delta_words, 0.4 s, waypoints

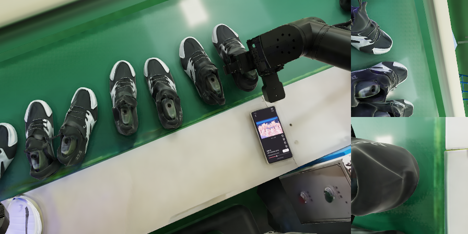R 201 943 407, -12 95 28, -92 0 -38, 78. L -447 778 -5, -2 56 83, 100 0 2, 94. Camera 943, 0 97 25, 100 0 0

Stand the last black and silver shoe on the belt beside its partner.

R left 1 down 8 away 2 tipaway 0 close 41
